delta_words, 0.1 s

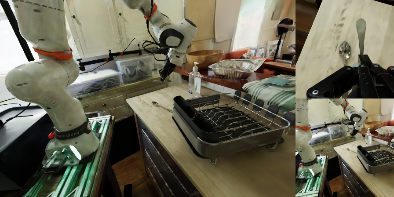R 69 252 791, -38 84 38, 73 2 69, 6. Camera 452, -5 43 90, 99 11 0

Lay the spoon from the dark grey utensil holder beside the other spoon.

R right 4 down 45 away 31 tipaway 3 ccw 4 tipleft 2 close 5
